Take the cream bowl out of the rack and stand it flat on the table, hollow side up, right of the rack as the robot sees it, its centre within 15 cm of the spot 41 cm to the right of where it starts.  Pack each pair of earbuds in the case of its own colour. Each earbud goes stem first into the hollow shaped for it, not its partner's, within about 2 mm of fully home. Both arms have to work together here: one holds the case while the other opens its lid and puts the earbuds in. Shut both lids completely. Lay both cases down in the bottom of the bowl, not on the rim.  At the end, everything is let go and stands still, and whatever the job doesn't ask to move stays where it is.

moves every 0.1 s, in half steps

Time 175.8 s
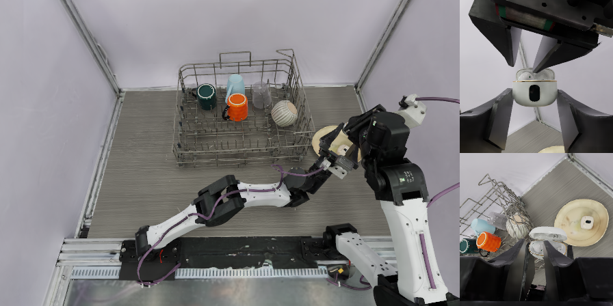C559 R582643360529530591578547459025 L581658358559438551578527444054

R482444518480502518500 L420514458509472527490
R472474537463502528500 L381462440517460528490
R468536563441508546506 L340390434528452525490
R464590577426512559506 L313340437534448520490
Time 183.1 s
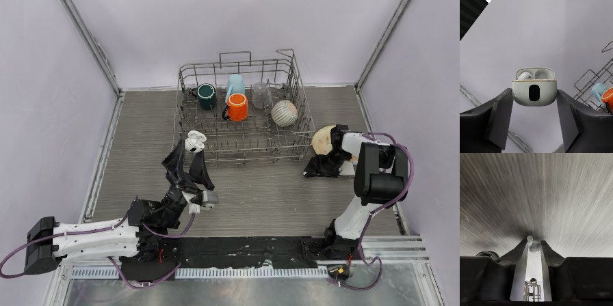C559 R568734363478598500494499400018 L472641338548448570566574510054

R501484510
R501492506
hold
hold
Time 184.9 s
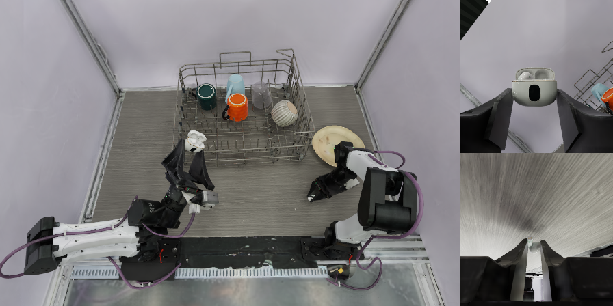C559 R568731337478597493539502408018 L472641338548447570566574510054

R505526492
R503524488
R503524486494500499500
R502522484494500499500
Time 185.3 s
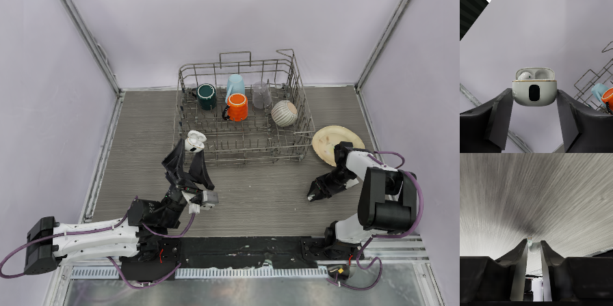C559 R568733337478597493540503408018 L472641338548447570566574510054

R501518486494500499500
R503510494
R502504500
R502502502500500498514
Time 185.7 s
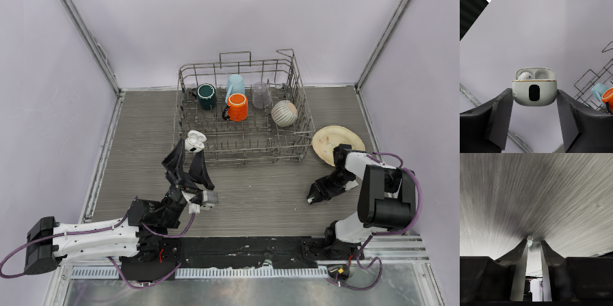C559 R568735336478597491540501409019 L472641338548447570566574510054

R500500500500500500508
R500500498500500500505
hold
hold
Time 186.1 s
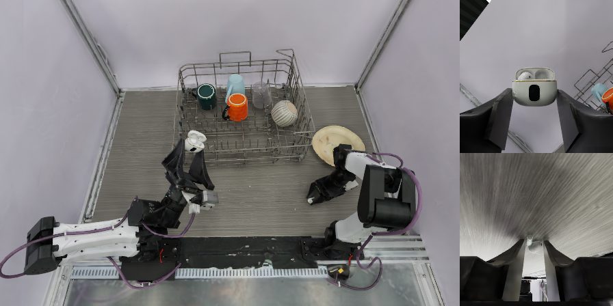C559 R568735336479597491540501409026 L472641338548447570566574510054

hold
hold
R500496500500500500511
R500494500500500500511
R502482500500500500509
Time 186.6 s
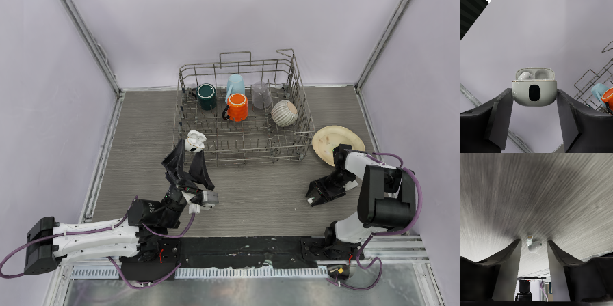C559 R568735336479597491540501409036 L472641338548447570566574510054

R502468500
R502440504500498500500
R501414510502494498500
R485384511510474497500
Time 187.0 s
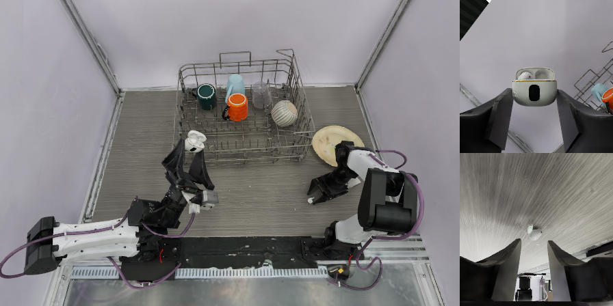C559 R569728337479597492541502409036 L472641338548447570566574510054

R470368499514456497500
R449370469517428496500
R439380450519408494500
R446406434519394492500
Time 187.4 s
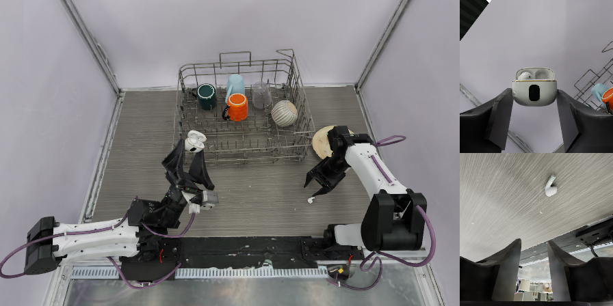C559 R563712337482598498564510424036 L472641338548447570566574510054

R458426434519388490500
R476450441519386490500
R485462452521382490500
R493478467521382490506
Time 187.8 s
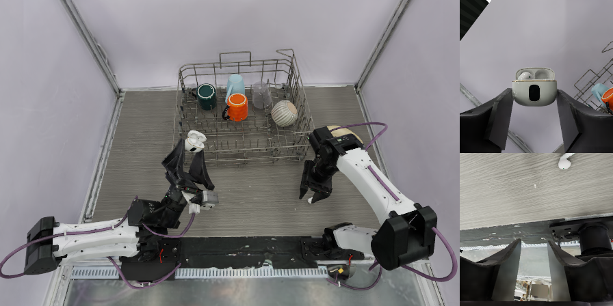C559 R556705327487599499595512471036 L472641338548447570566574510054

R498486478523378490506
R505496494521378488505
R508506505521376488500
R512520517518376486500
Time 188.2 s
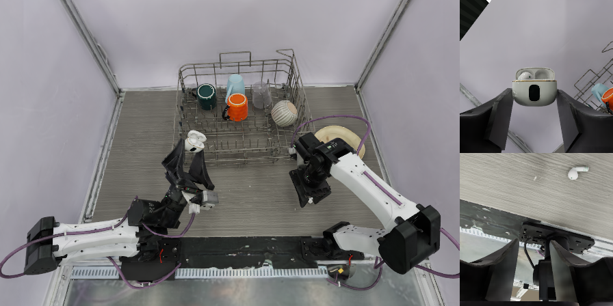C559 R557705323492600501593507536042 L472641338548447570566574510054

R514534525516374485500
R516550536510374483500
R517560546508372481500
R519568554504376480500
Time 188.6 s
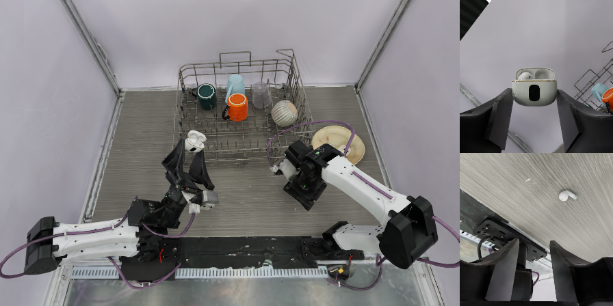C559 R560711325500600500564500577042 L472641338548447570566574510054

R518572558502380482500
R518574556497392486500
R517576552497402488500
R512564543499424492500
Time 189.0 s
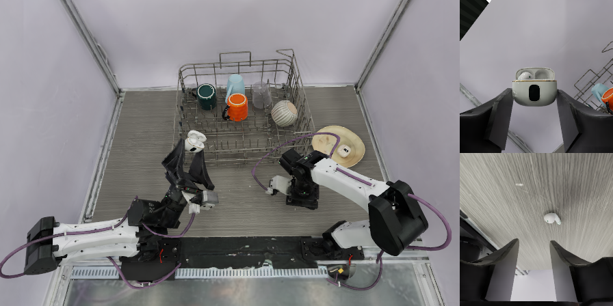C559 R565725330511599497512502599042 L472641338548447570566574511054

R506550537500444496500
R499526532504466500500
R495512526506480501500
R494504518504490500500
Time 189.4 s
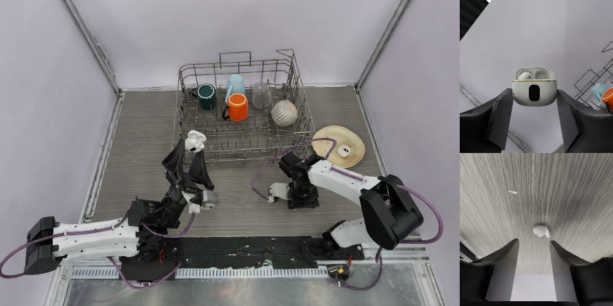C559 R566729333512599498495502600042 L472641338548447570566574511054

R497502512502494500500
R497502506
R497502506
R498500504
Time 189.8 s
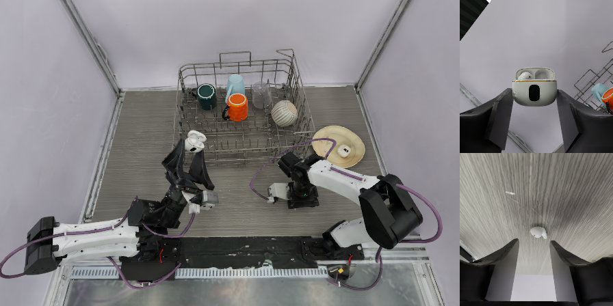C559 R566730334512599499492502600042 L472641338548447570566574511054

hold
hold
hold
R495510506502504500500
R491522509502508500500
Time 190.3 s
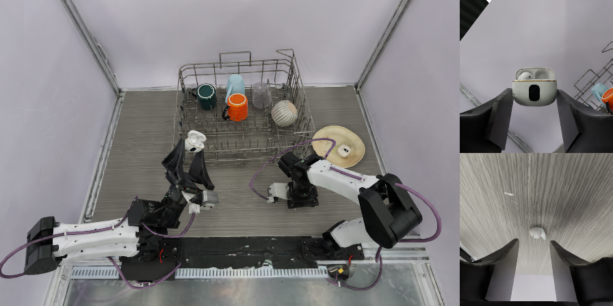C559 R566730335513599499492502600042 L472641338548447570566574511054

R491526509502508500500
R493524505502508502500
R496514502502506502500
R498508498
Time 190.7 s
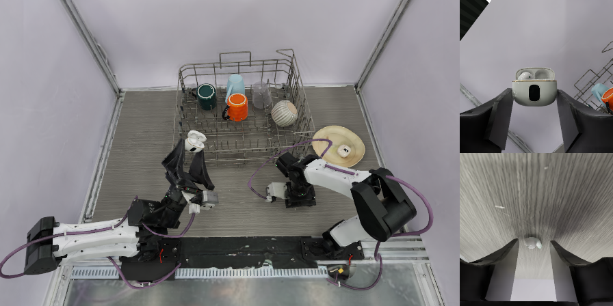C559 R565733336513599500493501600042 L472641338548447570566574511054

R500506496
R501504494
R503504492
R503504492
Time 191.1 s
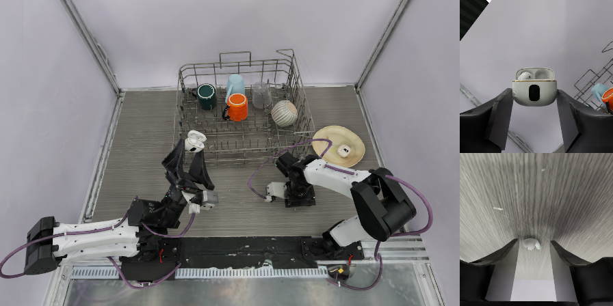C559 R564733336512599500494501600042 L472641338548447570566574511054

R503504492
R500502496
hold
hold
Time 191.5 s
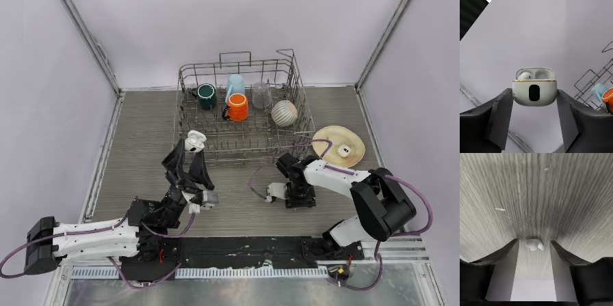C559 R565734336513599499495501600042 L472641338548447570566574511054

hold
R500504500
R502508498
R502510498
R502510498
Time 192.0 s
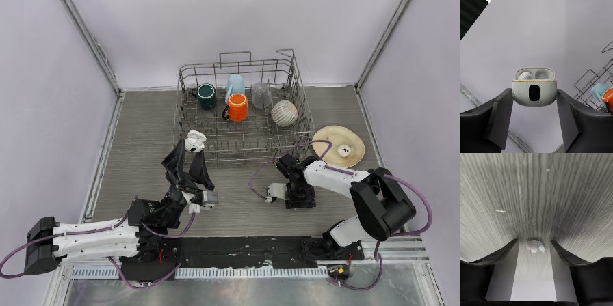C559 R565735335513599499496501600042 L472641338548447570566574511054

R500506502
R498504502
R498504502
R500504502
R500504502
R500504502
R500504502
R498504502500498500485
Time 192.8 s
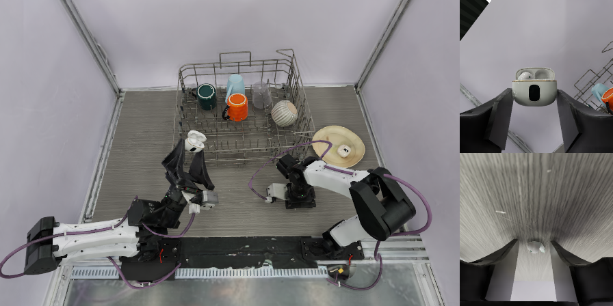C559 R565735335513599500496501600041 L472641338548447570566574511054

R500504502500500500485
R500504500500500500488
R498502496
R498502496
R498502496
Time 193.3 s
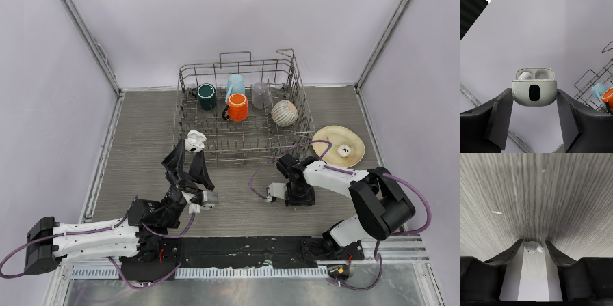C559 R565735336513599501496500600028 L472641338548447570566574511054

R498502496498498502487
R498502496498498502487
R498502496498498502491
R496502496
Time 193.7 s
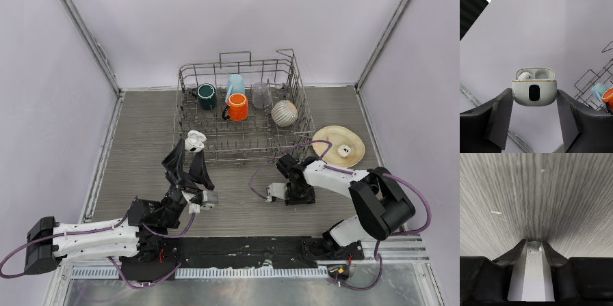C559 R565735336513599501496500600021 L472641338548447570566574511054

R496502496
R496502496
R498500496498500502505
R498500496
R496492496
R496484496
R496480496
R496474496
R496474496
R496474496
R496474500
R496474504
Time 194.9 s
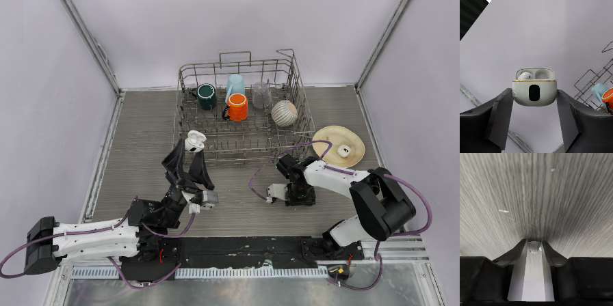C559 R565734334512599498496503600021 L472641338548447570566574511054

R497476508
R499482510
R502492504
R504498502
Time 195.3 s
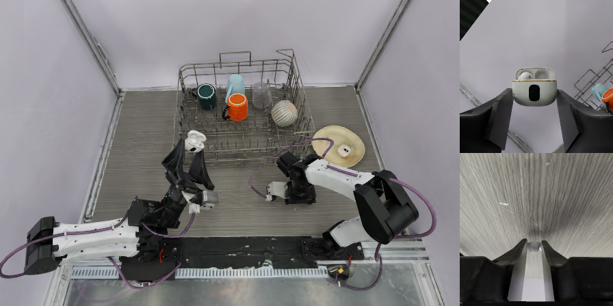C559 R565732335511599499496501600021 L472641338548447570566574511054

R504500502
R502500504
hold
hold
hold
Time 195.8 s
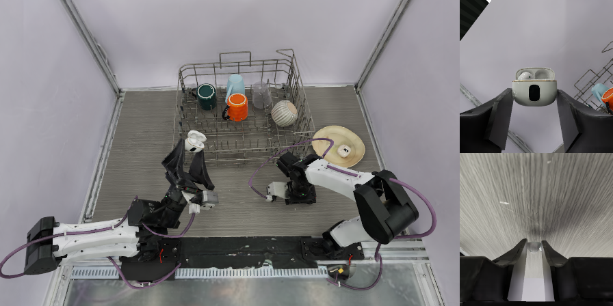C559 R565732335512599499496502600021 L472641338548447570566574511054

hold
hold
hold
R488466519504502502500 L487480513498504496490
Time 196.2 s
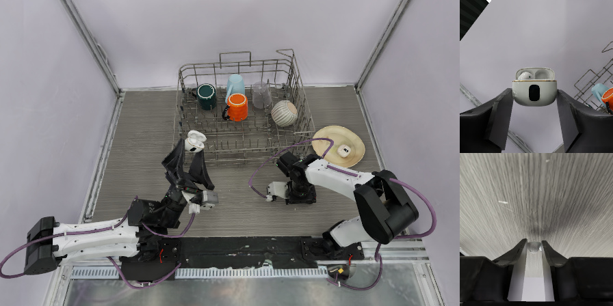C559 R565731335512599499496501600021 L472641339548448571566575511054

R478430534508504503500 L471460525499508492490
R471388547514512503500 L500434538495518487490
R477368544518520502500 L541414536492532481490
R495354532522534500500 L611422537486546482490
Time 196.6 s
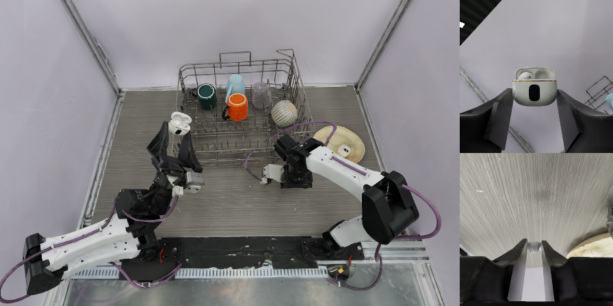C559 R559718345508599508500492600021 L465629344540442571573567513054

R508346523526546501500 L660454548481550492490
R522342516534564503500 L678484550479546494490
R535342514542578506500 L670490547481540490490
R545354509547590513500 L659490534484536482490
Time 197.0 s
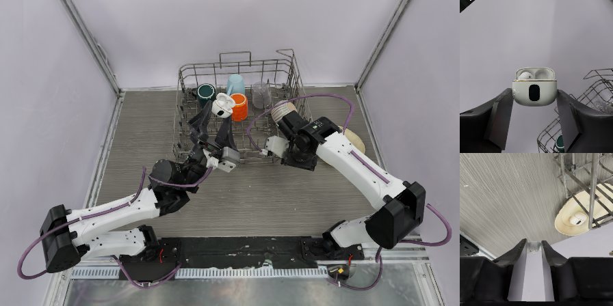C559 R558693352507596525524474593021 L491624354553450568574567492054

R554366507553600515500 L650482523488534475490
R558380508556604522500 L650482511491534469490
R557390510560606526500 L652492507491532469490
R557400512563604532500 L650510503491530471490
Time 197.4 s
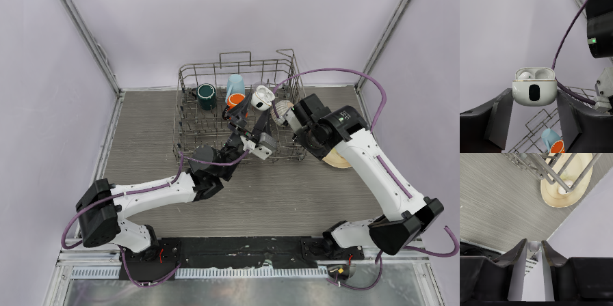C559 R565671354515587548569456558021 L518626361559451565576560477054

R555402516567604537500 L647520497491530471490
R553406517570602541500 L642530490493528471490
R552406519574600544500 L640536488493528471490
R550410521578598548500 L639550480493528473490
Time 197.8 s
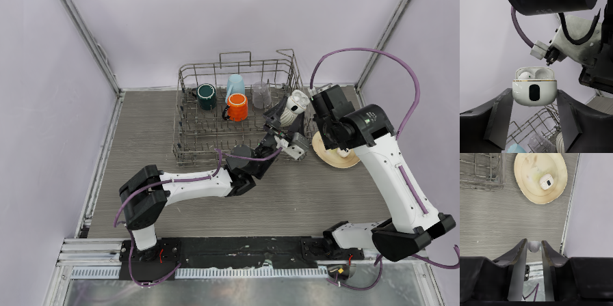C559 R571658355526574563592461507020 L541634364561449561578552466054

R552408523579596550500 L637560476491528473490
R552408525585592553500 L630566469491526471490
R551406529589590555500 L626566466491526469490
R551412529589584553500 L616566463491524469490
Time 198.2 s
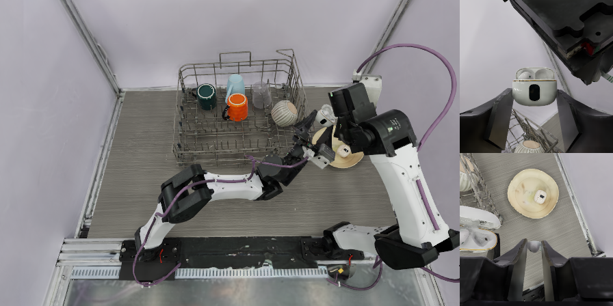C559 R578647356539558571591489459020 L563648362563446556578544455054

R552416527591580553500 L608566463491524467490
R547434529584570549500 L590544469493522465490
R543454530578562544500 L577522476495520465490
R533482529557546532500 L548494483497516470490
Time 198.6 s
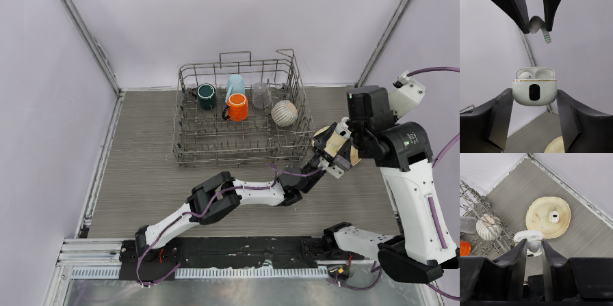C559 R585639357551543575572526436020 L579658360560440553578533448054

R521500532542534520500 L527472489499512474490
R511500531529522513500 L512472485498510482490
R507496527519514506500 L506480484499508486490
R506492521516510504500 L508500485499506494490
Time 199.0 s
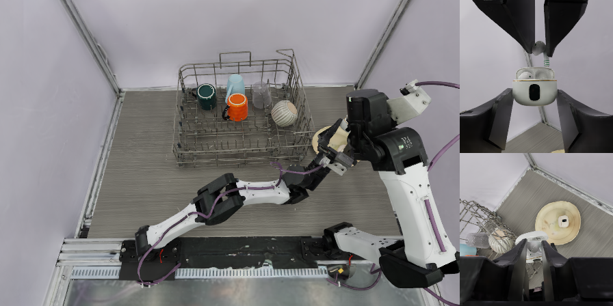C559 R586640359555538574564538433020 L580653360556435551580526446054

R509492515512508501500 L508510485498506496490
R509496513510508501500 L510510485498506498490
R509498511508508501500 L507510487498506498490
R505498511506506499500 L507508487
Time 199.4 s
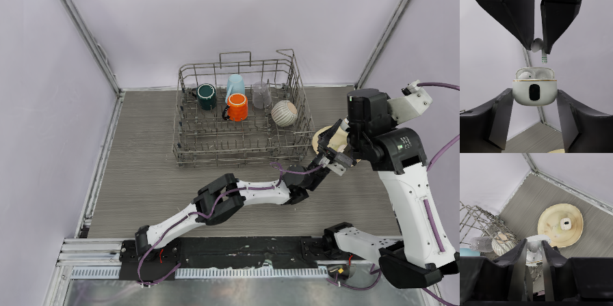C559 R586639360556537574562540433020 L580653360556435551580526446054

R503498508 L507504487
R502498504 L505504488
L503500494
hold
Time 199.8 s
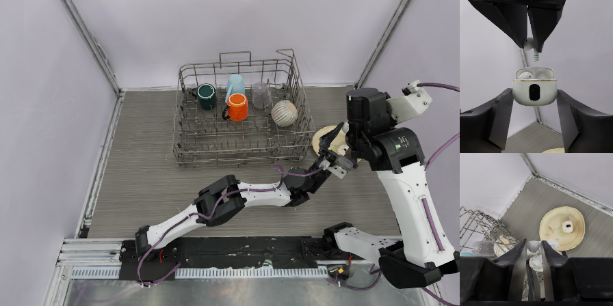C559 R587639361558535574561541433020 L581654358557435551579525444054

hold
L498498504
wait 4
R500508496498500502500
R501516492498502502500
R503522488496504502500
R503526486496506502500
